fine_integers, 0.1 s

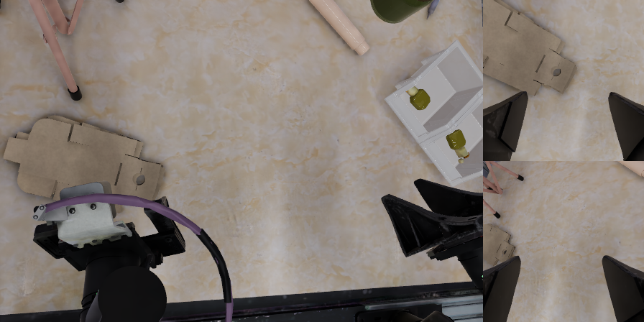R 282 -155 251, 87 37 -33, 22 -88 -43, 91. L 264 228 170, 78 1 -62, 21 -95 25, 91. Camera 302 199 703, 5 -24 -97, -1 -97 24
28228,-15498,25087,-22209,706,-14323,9080,26355,22791,17038,26770,4489,12948,9080

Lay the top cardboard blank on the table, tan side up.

28228,-15499,25088,-22209,706,-14323,9080,27943,23852,16154,26922,8232,12024,9080
